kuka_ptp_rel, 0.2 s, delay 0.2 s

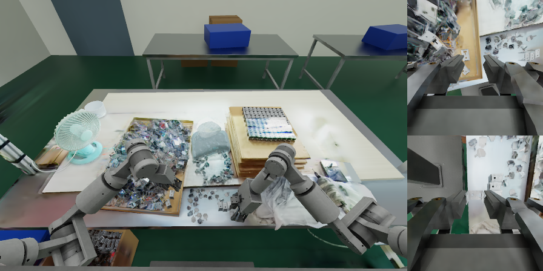R joints 123 -86 -110 -94 33 108 -41, 404 -131 95, 1 22 -98, 100 1 1, 33. L joints 58 103 -59 -94 -11 107 -49, 497 137 127, 16 -17 -97, -17 -97 14, 37. Torso joints 11. Base. Camera 105 2 851, 71 0 -71, 0 -100 1

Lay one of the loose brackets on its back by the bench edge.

R: PTP_REL {A1 1.43, A2 -0.94, A3 -1.57, A4 1.49, A5 -1.88, A6 1.78, A7 0.79}
R: GRIP(26.7)
L: PTP_REL {A1 -3.01, A2 -0.47, A3 0.87, A4 4.31, A5 -2.47, A6 1.20, A7 -3.04}
L: GRIP(31.7)
